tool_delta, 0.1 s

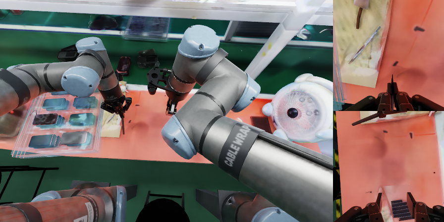R 2 501 258, -20 98 2, 15 1 99, 46. L -213 586 263, 7 95 -31, 98 0 20, 7. Camera 673, -2 90 43, 100 2 0

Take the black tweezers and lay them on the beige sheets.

R500501500500500500499 L509472515518502554493
